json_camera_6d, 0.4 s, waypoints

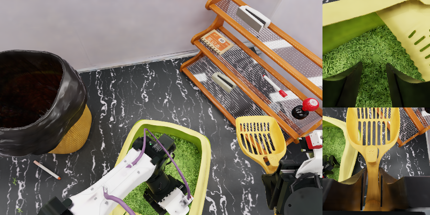R 232 143 424, -1 -38 92, 100 -1 0, 24. L 23 290 632, 46 83 33, -75 56 -36, 49. Camera 743, -1 -45 -89
{"right": {"position": [0.232, 0.143, 0.424], "rotation": [-0.013, -0.923, -0.384, 1.000, -0.014, 0.001], "gripper": 0.024}, "left": {"position": [0.023, 0.290, 0.632], "rotation": [0.479, 0.079, -0.874, -0.748, 0.557, -0.360], "gripper": 0.049}}

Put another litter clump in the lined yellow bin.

{"right": {"position": [0.233, 0.143, 0.424], "rotation": [-0.014, -0.923, -0.384, 1.000, -0.015, 0.001], "gripper": 0.000}, "left": {"position": [0.032, 0.307, 0.648], "rotation": [0.456, 0.062, -0.888, -0.756, 0.552, -0.351], "gripper": 0.049}}
